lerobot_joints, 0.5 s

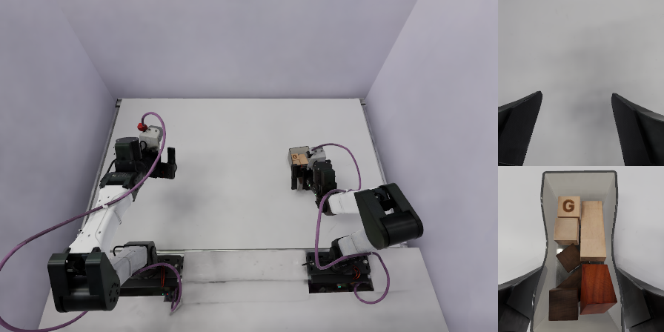R joints 14 85 17 36 5 3, 326 -236 32, 84 12 -52, 15 -99 0, 90. L joints 1 60 40 -19 12 6, 306 277 154, 76 -20 -61, -22 -97 5, 91. Camera -177 15 940, 51 -4 -86, -2 -100 3
{"right_j1.pos": 14.4, "right_j2.pos": 84.5, "right_j3.pos": 16.9, "right_j4.pos": 35.8, "right_j5.pos": 5.1, "right_j6.pos": 3.2, "right_grip.pos": 100, "left_j1.pos": 0.5, "left_j2.pos": 59.8, "left_j3.pos": 40.3, "left_j4.pos": -18.8, "left_j5.pos": 12.2, "left_j6.pos": 5.9, "left_grip.pos": 100}

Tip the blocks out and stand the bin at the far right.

{"right_j1.pos": 14.3, "right_j2.pos": 84.6, "right_j3.pos": 16.8, "right_j4.pos": 37.3, "right_j5.pos": 5.0, "right_j6.pos": 3.2, "right_grip.pos": 95, "left_j1.pos": 0.5, "left_j2.pos": 59.8, "left_j3.pos": 40.3, "left_j4.pos": -18.8, "left_j5.pos": 12.2, "left_j6.pos": 5.9, "left_grip.pos": 100}
